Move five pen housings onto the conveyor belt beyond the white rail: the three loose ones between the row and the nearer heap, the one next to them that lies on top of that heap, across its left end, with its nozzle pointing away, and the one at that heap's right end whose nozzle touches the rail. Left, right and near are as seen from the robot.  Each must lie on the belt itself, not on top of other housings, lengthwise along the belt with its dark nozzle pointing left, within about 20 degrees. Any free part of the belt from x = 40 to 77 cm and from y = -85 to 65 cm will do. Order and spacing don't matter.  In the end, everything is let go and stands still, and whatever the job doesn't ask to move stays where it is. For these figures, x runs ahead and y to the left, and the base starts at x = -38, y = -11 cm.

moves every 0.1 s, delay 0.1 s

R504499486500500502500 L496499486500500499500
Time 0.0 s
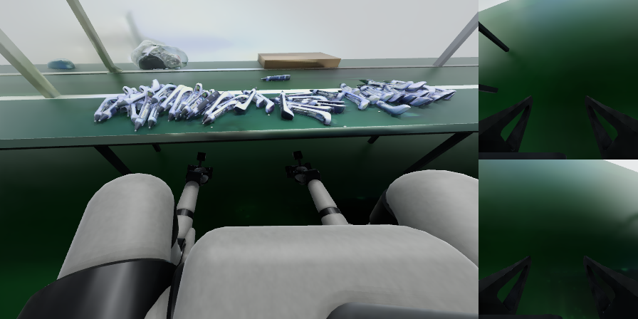C545 R580653384512565575598478504088e571601264 L438654382486566574598520500089e450601262

R508500470500500502500 L494493475502500497500
R513503460499500503500 L489495464502500496500
R508513468497500502500 L494501475
R506510470498500502500 L497499477500501497500
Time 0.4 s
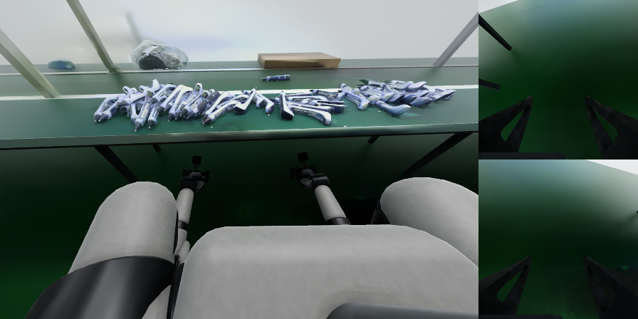C545 R584651374510564576598482502088e573603255 L433653370486565575598518502089e448603253

R507502468500500503500 L496494474501501496500
R511499462500500503500 L492489469502501496500
R508508471497500502500 L495500476
R503510471497499503500 L499501476500501497500
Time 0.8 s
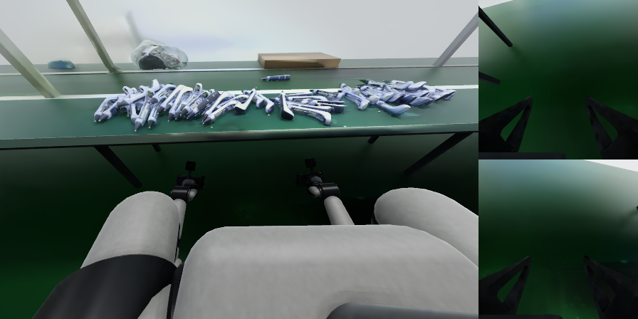C545 R587649365509562578599485501088e574604245 L430651361489564576599515502089e447604243

R504502469500499503500 L497496472502501496500
R510500461500500503500 L492489469503501496500
R504508472498499502500 L498498478501501497500
R503507473498499503500 L500497479501502497500
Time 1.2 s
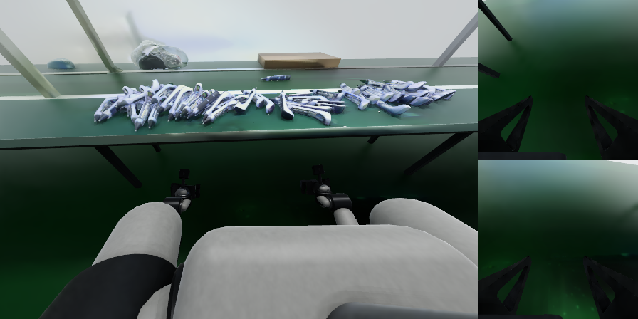C545 R590650352507563577599489500088e574604232 L427653348491566575599511503089e447603230

R505499471501499503500 L497492475502502496500
R510499462501500503500 L491488470504501497500
R503508472498499503500 L499498479501501497500
R502505473498499503500 L501496479501501496500
